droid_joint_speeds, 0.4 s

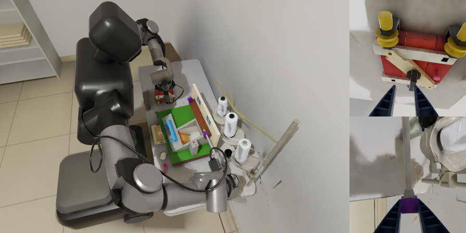R joints -29 -95 50 -88 57 -33 -22, 416 -430 168, 44 28 -85, 88 5 47, 22. L joints -63 54 -89 -119 47 94 93, 279 283 79, 14 45 -88, -99 6 -13, 24. Camera 115 -677 1085, 14 58 -80, 97 -23 0

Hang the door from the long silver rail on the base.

[0.20, 0.07, -0.29, 0.15, 0.00, -0.15, -0.11, 1.00, -0.19, -0.09, -0.17, 0.11, 0.29, 0.00, 0.23, 0.76]
